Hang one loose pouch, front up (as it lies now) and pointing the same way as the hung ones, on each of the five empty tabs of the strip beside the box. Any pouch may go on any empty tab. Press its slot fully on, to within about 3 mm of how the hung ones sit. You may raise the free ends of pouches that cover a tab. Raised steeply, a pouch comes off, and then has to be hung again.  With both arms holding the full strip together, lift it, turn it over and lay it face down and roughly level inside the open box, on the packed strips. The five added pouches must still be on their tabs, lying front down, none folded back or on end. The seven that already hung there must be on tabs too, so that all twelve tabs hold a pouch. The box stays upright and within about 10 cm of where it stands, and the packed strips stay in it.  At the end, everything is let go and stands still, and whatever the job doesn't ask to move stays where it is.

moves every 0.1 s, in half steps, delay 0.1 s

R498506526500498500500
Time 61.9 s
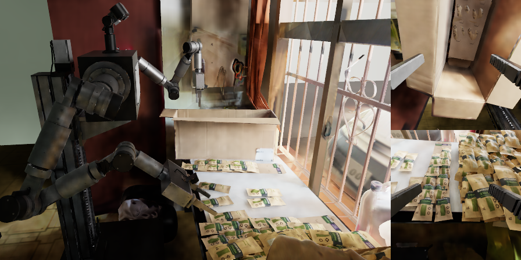C520 R512632438578562508514495401092e391610409 L503605642502600499513498401093e466583662

R493512548500496502500
R491518581500492502500
R489524606498490502500
R488526615500488502500
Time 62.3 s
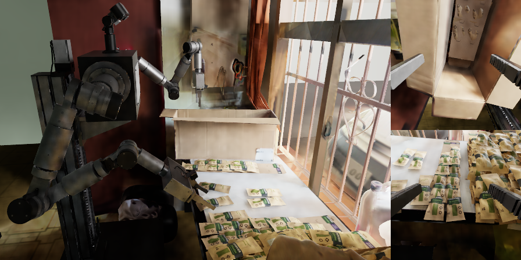C520 R511635452577563512519496402092e392614417 L503605643502600499513498401093e466583662

R488524611500488502500
R488524613499490504500
R488524613499490504500
R490524612500490502500
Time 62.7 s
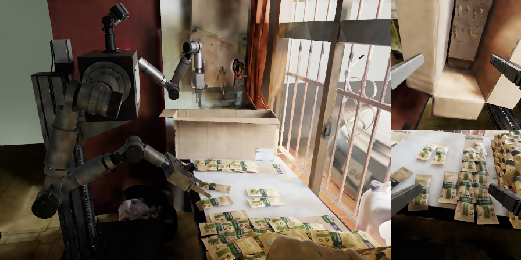C520 R508641477573565519527496404092e392617435 L503605643502600499513498401093e466583662

R490524612500490502500
R488526611500488502500
R488522613500488502500
R488524613500490502500e502488571
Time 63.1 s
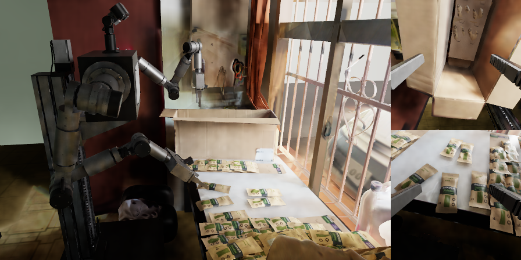C520 R505647502570567525536497407092e392617449 L503605643502600499513498401093e466583662

R490524612500490502500e507486568
R488524613499490504500
R488524613499490504500
R490522614500488502500
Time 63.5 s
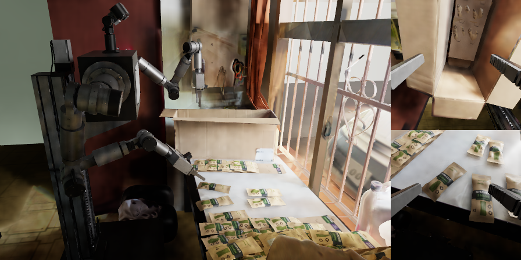C520 R503653527566568530543498410092e395615463 L503605643502600499513498401093e466583662

R490522614500488502500
R490522612500490502500
R490522614500490502500
R492520612500488502500
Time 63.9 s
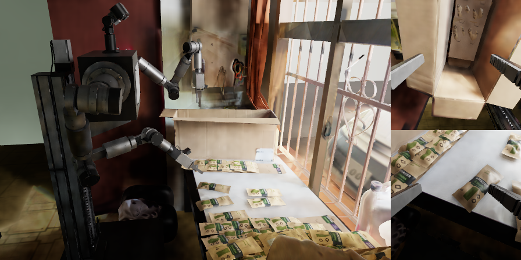C520 R500659552562570536551499414092e401612475 L503605643502600499513498401093e466583662

R492520612500488502500e556492546
R490522614500490500500e566492546
R490524612500490500500
R496520586498492500500
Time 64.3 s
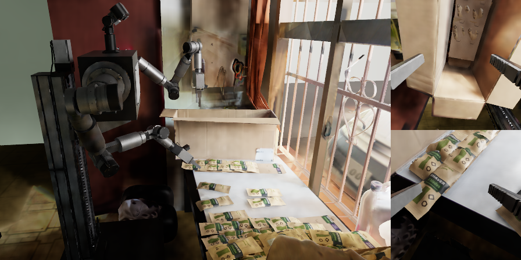C520 R497666577558571541557501418092e412610485 L503605643502600499513498401093e466583662

R500506540e540496516 Le500500500
R503498506e527512492 Le500500500
R502498498e518512490 Le500500500
R499510522
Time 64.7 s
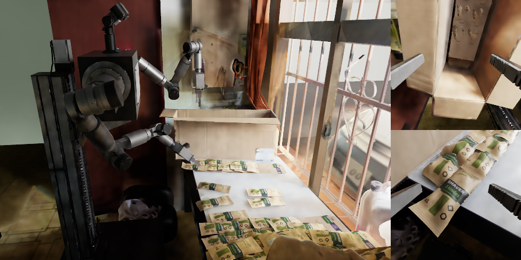C520 R497667585557571542559501420092e421609489 L503605643502600499513498401093e466583662

R499510522
R501498506
R502496500
hold
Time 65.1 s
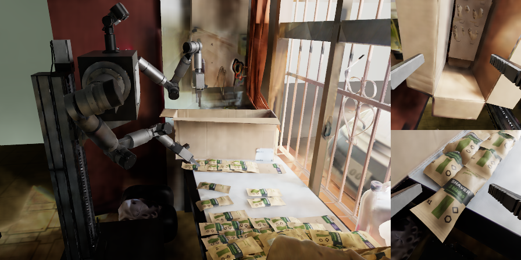C520 R496669588557571542559501419092e424608491 L503605643502600499513498401093e466583662

hold
R504514503
R505530507
R507534507
R509536505e533504498
R506526503e527506496
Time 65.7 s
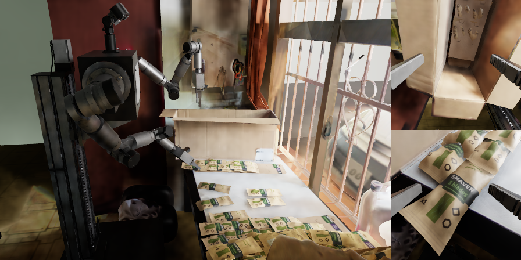C520 R497676589557571542559500419092e427608491 L503605643502600499513498401093e466583662

R504512501
R502506500500498500494
R500500500500498500494
R500498500500500500488
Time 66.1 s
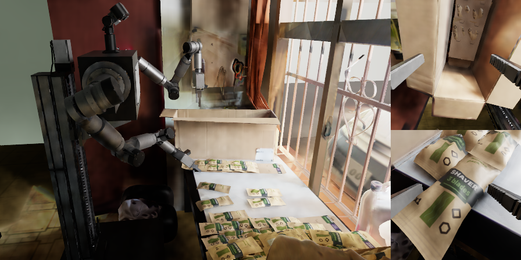C520 R498678589556571542560500420089e430608491 L503605643502600499513498401093e466583662

R500500500500500500488
R500500502500500500488
R500500500500500500488
R500500500500500500491
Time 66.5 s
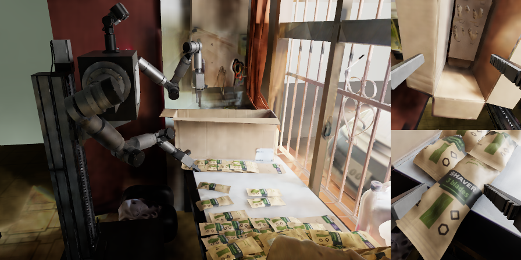C520 R498678589556571542560500420075e430608491 L503605643502600499513498401093e466583662

R500500500500500500494
hold
hold
hold
